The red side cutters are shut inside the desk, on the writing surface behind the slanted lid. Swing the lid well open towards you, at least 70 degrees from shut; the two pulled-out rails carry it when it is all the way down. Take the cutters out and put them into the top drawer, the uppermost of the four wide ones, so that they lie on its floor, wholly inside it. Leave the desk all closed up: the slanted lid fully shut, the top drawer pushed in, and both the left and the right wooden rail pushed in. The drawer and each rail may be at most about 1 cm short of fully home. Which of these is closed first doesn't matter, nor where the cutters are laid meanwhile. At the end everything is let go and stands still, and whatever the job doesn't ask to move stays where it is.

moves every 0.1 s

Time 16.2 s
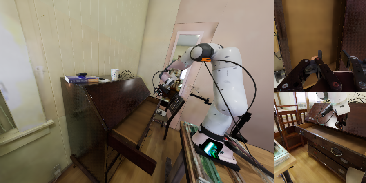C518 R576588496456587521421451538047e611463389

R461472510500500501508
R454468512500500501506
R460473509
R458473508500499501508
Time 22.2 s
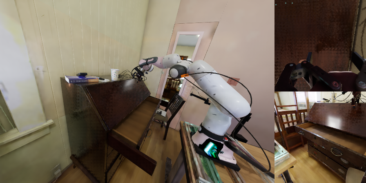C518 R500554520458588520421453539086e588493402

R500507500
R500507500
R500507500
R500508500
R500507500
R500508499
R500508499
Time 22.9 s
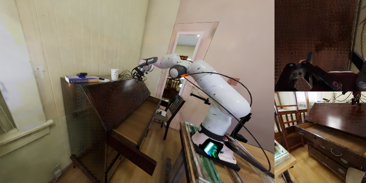C518 R500554521457588521421452538086e588493402

R500508498
R500508498
R500508498
R500507498
R500507498
R500507498
R504508496
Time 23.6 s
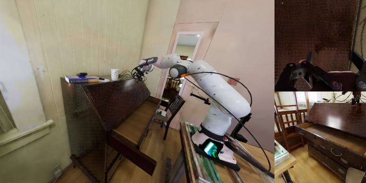C518 R500554521457588521421452538086e588493402

R507509495
R509512494
R512514492
R513515490
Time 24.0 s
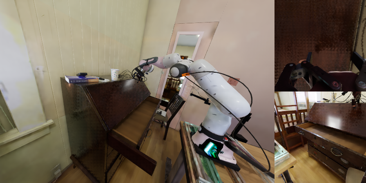C518 R501555521456587523421451537086e588492401

R514515489
R516517487
R519519486497499498500
R522521484496499498500
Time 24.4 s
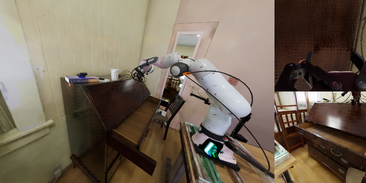C518 R501555521454585525423448537086e588490400

R525523483495498497500
R527525482495498497500
R529527481494498496500
R532529480494498495500
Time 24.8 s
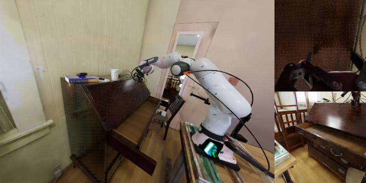C518 R501555521453584527425446537086e588489399

R534532479494498494500
R536533478493497494500
R539535477492497494500
R541537476492497493500
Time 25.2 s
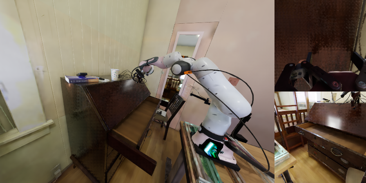C518 R501555521451583529426444536087e588488399

R543538475491497493500
R545537473491497492500
R548536472491497492500
R550534471490496491500
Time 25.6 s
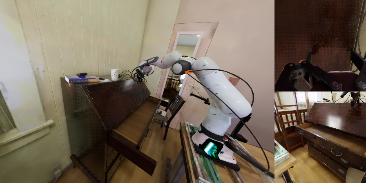C518 R501555521451582530426442536087e589486398

R552532470490496491500
R555530469490496491500
R556529468490497491500
R559527466490497491500
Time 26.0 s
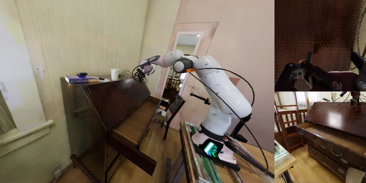C518 R504553520450582529426442535087e590483396

R561525466490497491500
R557528467490497491500
R560526466490497491500
R563524465491497490500
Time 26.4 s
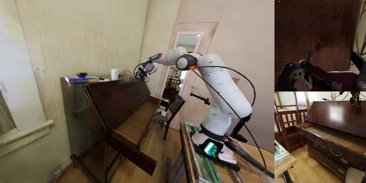C518 R508549518450582529426442536087e593478394

R559527467491497490500
R563525465491497491500
R557529468491497491500
R561527466492497492500
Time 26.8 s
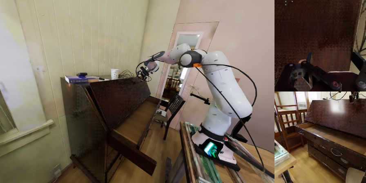C518 R513546515450582528426442536087e596473391

R556531469492497492500
R562528466493497493500
R556532469493498493500
R561529467493498494500
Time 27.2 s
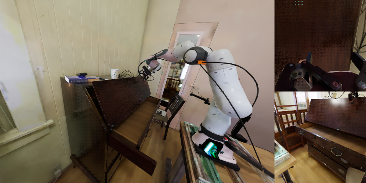C518 R518542513449581528427442535087e600468388

R555533470493498494500
R560531467493498494500
R554534470493498494500
R559533468494498495500
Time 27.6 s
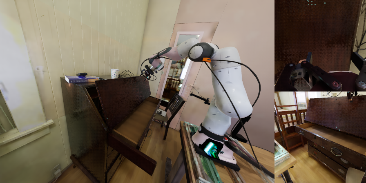C518 R524539510448581528427441534087e604464385

R563533466494498496500
R557535469494499495500
R560535468494499496500
R560536468494499496500
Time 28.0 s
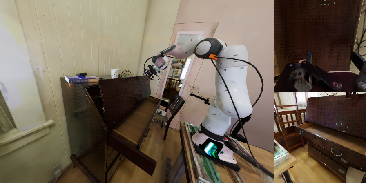C518 R532537506447580529428439534087e610459381

R553538471494499496500
R554538471495499496500
R554539471495499497500
R554539471496499497500
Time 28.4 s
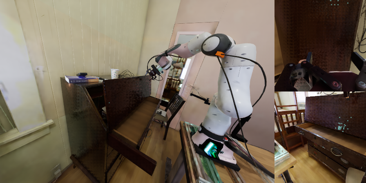C518 R540535502445578529429438533087e616455377

R553539472496499498500
R550539473496499498500
R545539476496499498500
R539538479496500498500
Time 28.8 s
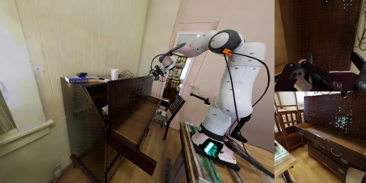C518 R548535498443576529430436532087e622452373

R532535482496500498500
R527532485496500497500
R520528488496500496500
R515524491496500496500
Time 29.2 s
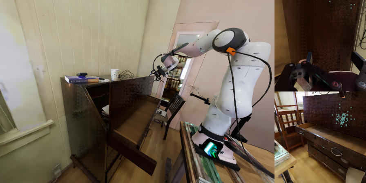C518 R551535496442576529431435532086e625451371

R510520494496499496500
R507516495496499496500
R504512497496499496500
R501508498496500496500
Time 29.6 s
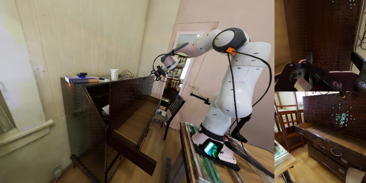C518 R551535497443577529430436532086e625451371

R497501499496500497492
R494495501496500498492
R492490502496500499484
R493488502496501499491
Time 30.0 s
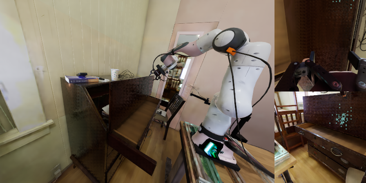C518 R550532496444578528429437532072e625451371

R496489504497501499492
R498494503497501499500
R500497503497502500500
R501497504
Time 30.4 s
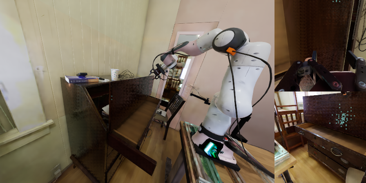C518 R549531496444578527429438532068e624451371

R501497504
R501496504
R501497504
R502498503
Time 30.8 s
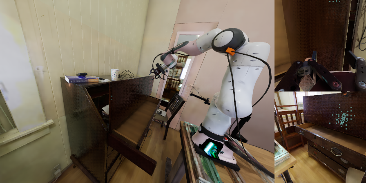C518 R549530497444579527429438534068e624451371

R501499502
hold
hold
hold
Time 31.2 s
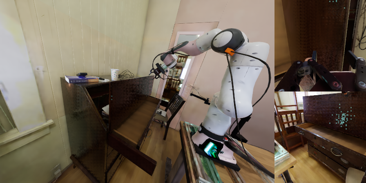C518 R549530497444579527429438535068e624451372

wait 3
R495501502501499501500
R489501505
R487508506502499502500
R486514507502500503500
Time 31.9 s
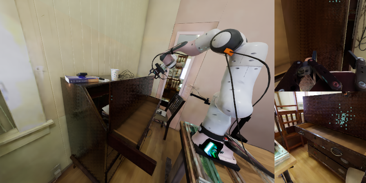C518 R547531498444579526429439535068e623452372

R492515504502500503494
R499513503503500503494
R506507500503500503493
R511502496503500503500
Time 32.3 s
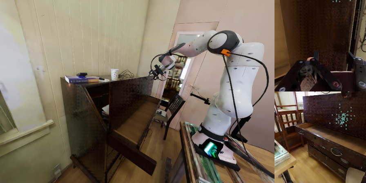C518 R546535498444578526430438535061e621453373

R519500492503500502500
R525500488503500502500
R529498485502499503500
R531497483502499503500
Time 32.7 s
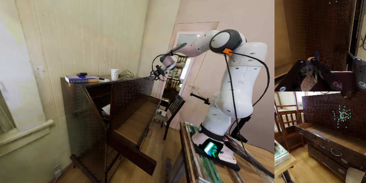C518 R551535497444578527430438535060e623452372

R530496482503499503500
R528495481503499504500
R529498479504499505500
R531500478504499505500
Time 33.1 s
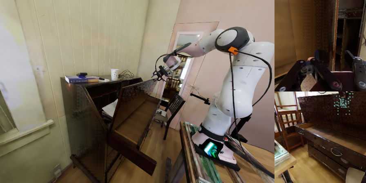C518 R558535495443578526430437535060e628450369

R500500500500500500500
R500500500
R494497503
R493497503
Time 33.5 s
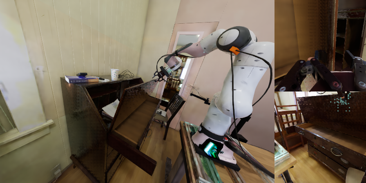C518 R561536494443578526430438536060e630450369

R493497503
R497497498503500503500
R502496493505500505500
R509498488506500507500
R516499483507500508500
R525504479507500508500
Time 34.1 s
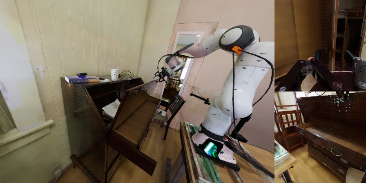C518 R564537492441576528432435534060e632449367

R531507477506499508500
R534511475506499508500
R534513475506500508500
R522506481506500507500
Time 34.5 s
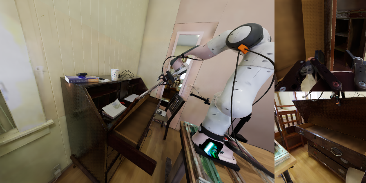C518 R576544486437572528435431533060e638448364

R519506482507500507500
R517505483507500508500
R509499487507500508500
R510501487507500509500
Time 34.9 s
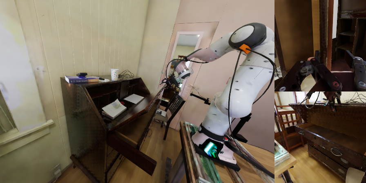C518 R586553481436571530437429532060e642448362

R510501487508500510500
R503493490508500510500
R503495490507499510500
R504497490507499511500
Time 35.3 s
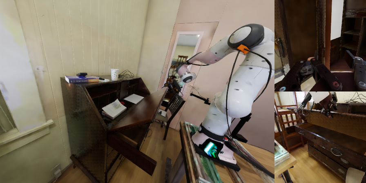C518 R593561478435569532439427531060e642448363

R500491493507499511500
R503497492507499512500
R505501491508499512500
R501496494507499511500
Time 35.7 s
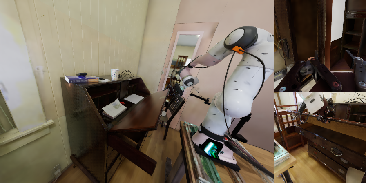C518 R598568474431565533442424529060e641449366

R502501494507500511500
R503505495507500512500
R499499498507500511500
R501505498507500511500
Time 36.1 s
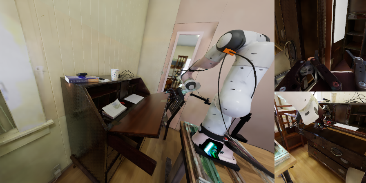C518 R603577471429562533445421528060e636450371

R501509499508500511500
R498502501507501510500
R499507501507501510500
R499510501507501510500
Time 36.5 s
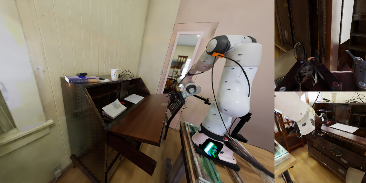C518 R607585469428562532445421528060e630452377

R500500500500500500500
R500500500500500500500
R494486505502501503500
R492480507503501504500
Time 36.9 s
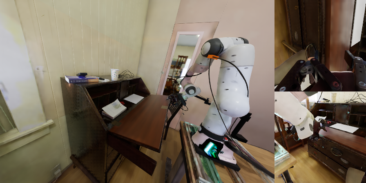C518 R610593466433568528439427531060e626454381

R489475509504501505500e515492486
R488473510504501506500
R487473510504501506500
R487473510504501506500
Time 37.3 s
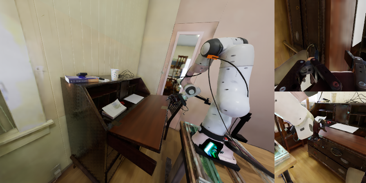C518 R611594465433569528439428531060e625455382

R487482510505501508500
R488492509506501510500
R488500509507501511500
R488508509507501511500
R488513508507500510500
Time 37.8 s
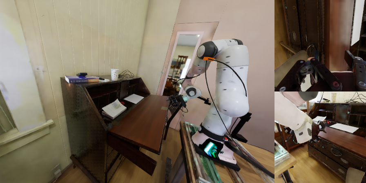C518 R611597465430565530443424531060e622457386

R487516508507500510500
R487516508507500509500
R486515508507500509500
R486513508506500509500
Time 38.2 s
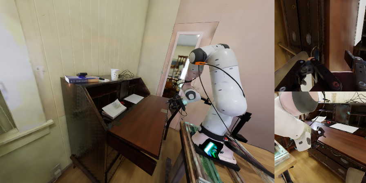C518 R612605465428562531446422530060e617464394

R486511508506500509500
R487509507506500508506
R487508507506500508506
R488502507506500507500
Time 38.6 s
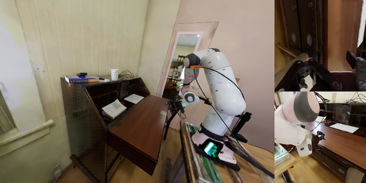C518 R611611465426560531447420529067e614470400

R491502505506501506506
R493502505506501505506
R493506504505501504500
R496508503504501503500
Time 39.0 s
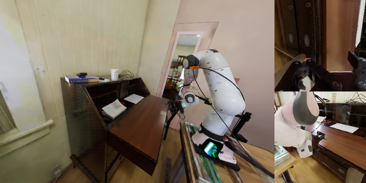C518 R610611465424557531450418527073e614472402

R496511503504501502506
R496514503504501502506
R497517502504502501500
R501521500503502500500
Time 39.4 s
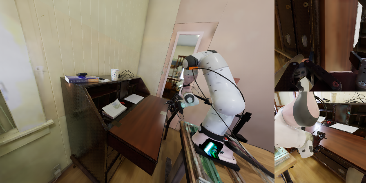C518 R609611466422554532452416526079e613473403

R503521499
R505520498
R507519497
R508518496
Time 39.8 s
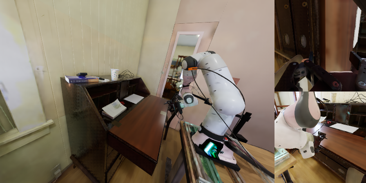C518 R608612467422553532453416526079e613474404

R509517495502502498500
R509516494
R507512495
R504507496
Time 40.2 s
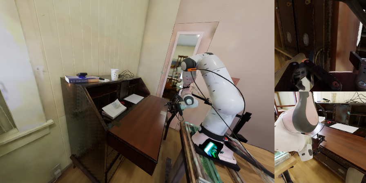C518 R610616466423554534452416525079e613476406

R501502498
R499498499
R498497500
R498497500
R498497500
R498497500
R499497500
R499497500
R499497500
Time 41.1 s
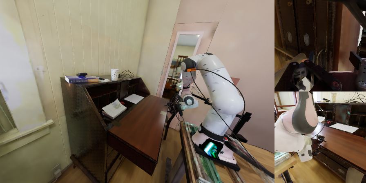C518 R610617466423554534452416525079e613477407

R499498500
hold
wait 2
R500500498
R501500498
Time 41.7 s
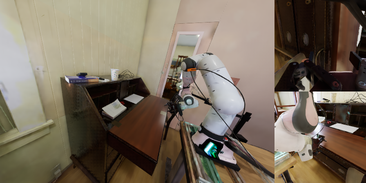C518 R609616466423554534452416525079e613476407

hold
hold
hold
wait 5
R510493495
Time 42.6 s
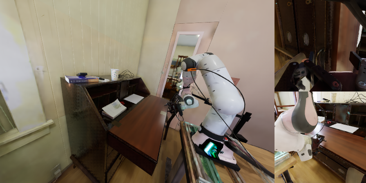C518 R610616466423554535452416525079e614476406

R521485490
R529474486
R531464485
R520449489500500500500
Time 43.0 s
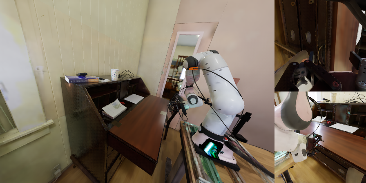C518 R619611463425556535450417525079e617471402

R508438493
R490434496499500498500
R476434497498499497500
R462446496496498497489
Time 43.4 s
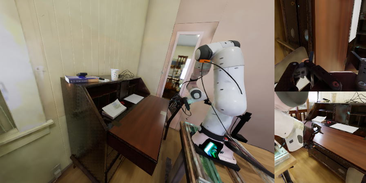C518 R619595463428560534446420526077e625458387

R453457495495497498489
R455468495495497498491
R455478496494497496491
R455484497493496495491
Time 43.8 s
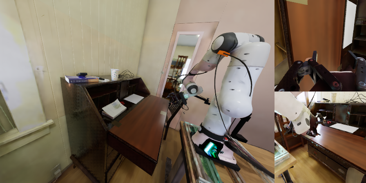C518 R605586462429564529443424529064e634450373

R453488498493496495491
R466492500495496496500
R466492502495496495490
R465492504494497494491
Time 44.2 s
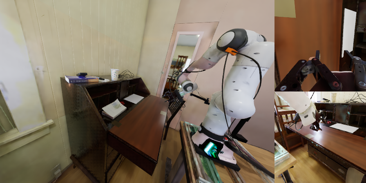C518 R593584460431569522439428532052e635449369

R459491505494496494493
R466492506495497495500
R465493506495497494491
R463494506494497494491
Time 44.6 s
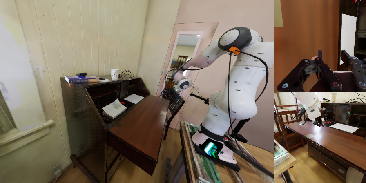C518 R582581459433573516435432534043e633449368

R457494506493496493493
R466496506495497494500
R465500506495497493491
R463503505493497492491
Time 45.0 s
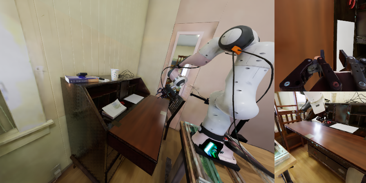C518 R570577459435575511432436535034e631449368

R458504505492496491493
R466506506494497492500
R464509506493497492493
R462511505492496492493
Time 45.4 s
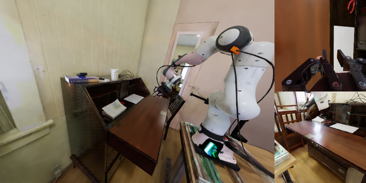C518 R559576459439579505428442537026e625450369

R456511504491496491495
R465511504492496493500
R462514503492496493500
R461515502491496492500
